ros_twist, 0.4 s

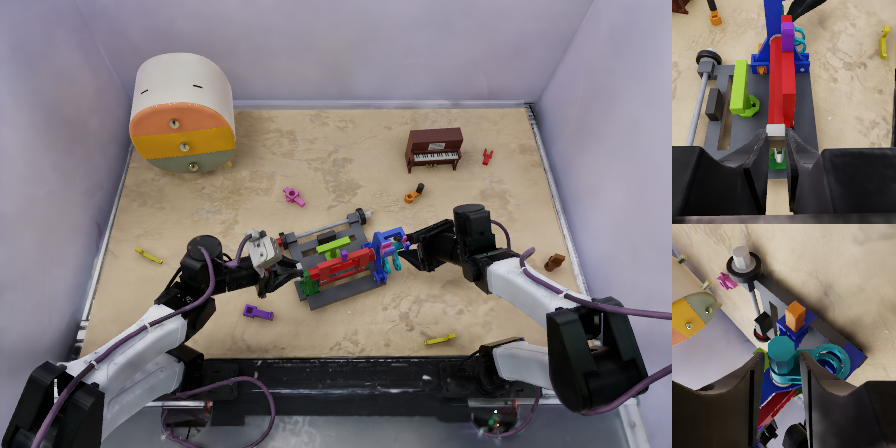R 275 -143 86, 55 48 -68, -67 -24 -70, 30. L 198 86 141, 34 -92 -21, -94 -34 0, 13. Camera -162 13 966, 49 -1 -87, -1 -100 0

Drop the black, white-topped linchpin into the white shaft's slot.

right_twist: {linear: {x: 0.000, y: 0.000, z: 0.000}, angular: {x: 0.00, y: 0.00, z: 0.00}}
right_gripper: {position: 0.029}
left_twist: {linear: {x: -0.006, y: -0.002, z: -0.004}, angular: {x: 0.00, y: 0.00, z: 0.00}}
left_gripper: {position: 0.000}
